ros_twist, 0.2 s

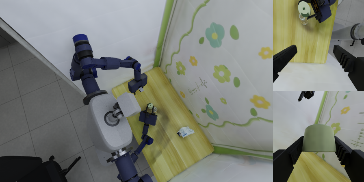R 352 24 207, 58 70 42, 64 -71 29, 46. L 298 156 347, -9 -24 -97, -98 -17 13, 66. Camera 117 -168 1429, 15 29 -95, 89 -46 0

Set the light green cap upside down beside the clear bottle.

right_twist: {linear: {x: -0.003, y: 0.004, z: 0.009}, angular: {x: -0.05, y: -0.09, z: 0.00}}
right_gripper: {position: 0.000}
left_twist: {linear: {x: 0.003, y: 0.002, z: -0.001}, angular: {x: 0.00, y: 0.02, z: 0.01}}
left_gripper: {position: 0.065}
